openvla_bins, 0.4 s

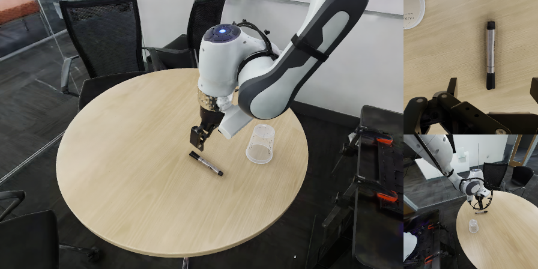R 28 19 737, -3 62 78, -70 54 -46, 88. Camera 658, -1 -71 -71

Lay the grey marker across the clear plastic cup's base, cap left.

121 131 132 116 124 118 254
